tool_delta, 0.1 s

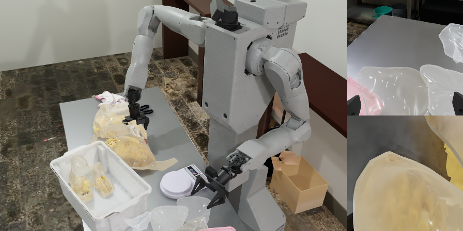R -198 1271 1701, 9 97 -23, -92 -1 -40, 89. L 108 1132 1071, -71 37 -60, -64 1 77, 89. Base. Head -42 63. Camera 1315, 0 56 83, 100 0 0

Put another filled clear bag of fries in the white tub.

R501500507500500500501 B500500500
